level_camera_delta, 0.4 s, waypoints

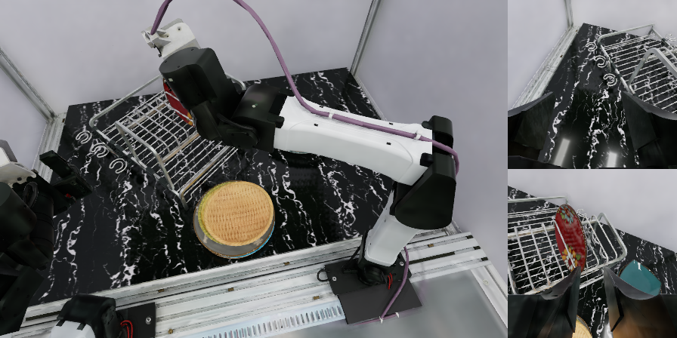R -107 367 451, -33 23 92, 87 -30 39, 27. L -386 435 277, -45 15 88, 88 -10 47, 87. Camera 716, 0 82 57, 100 0 0

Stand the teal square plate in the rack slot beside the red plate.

R661567536466521538499 L500500500
